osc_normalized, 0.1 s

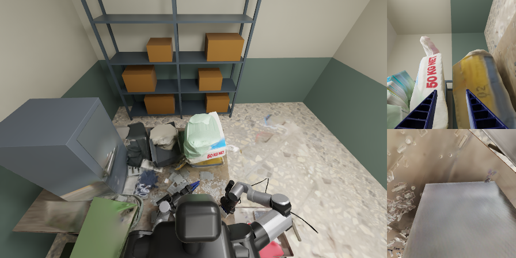R 237 -250 30, -12 15 -98, -84 -54 2, 0. L 389 -69 203, 53 -85 0, 1 0 -100, 38. Camera -60 0 1253, 69 -4 -72, -5 -100 1

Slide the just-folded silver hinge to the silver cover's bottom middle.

[-0.001, -0.001, -0.009, 0.000, 0.000, 0.000, 1.00, 0.000, 0.000, 0.000, 0.000, 0.000, 0.000, 0.26]
